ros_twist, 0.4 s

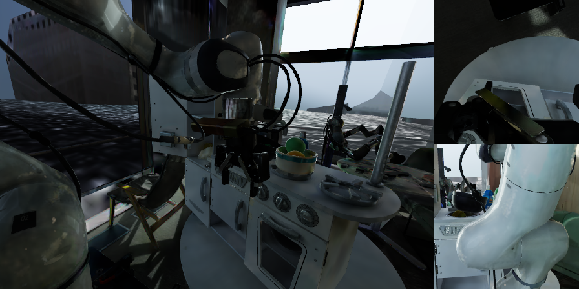R 298 -217 474, -5 -6 -100, 34 94 -8, 89. Camera -79 -352 687, 86 46 -24, 48 -88 4

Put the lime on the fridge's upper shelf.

twist: {linear: {x: 0.081, y: -0.035, z: 0.102}, angular: {x: -0.01, y: -0.33, z: 0.21}}
gripper: {position: 0.078}
